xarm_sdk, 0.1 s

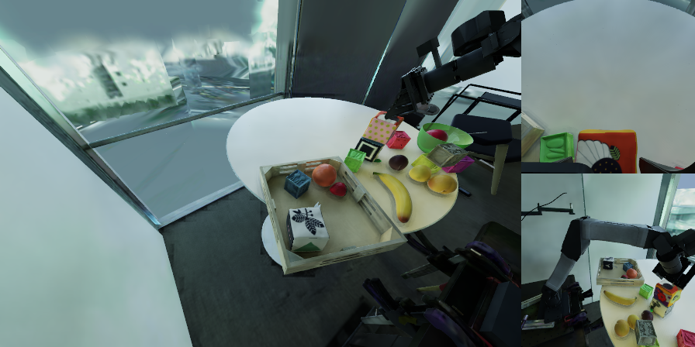R 490 -217 180, 71 14 -69, 19 -98 -1, 74. Camera 307 422 423, 58 -39 -72, -56 -83 0
arm.set_servo_cartesian([489.9, -216.6, 179.6, -179.3, -46.7, 10.5])
arm.set_gripper_position(850)

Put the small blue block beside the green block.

arm.set_servo_cartesian([489.4, -216.3, 193.7, -179.4, -46.9, 10.6])
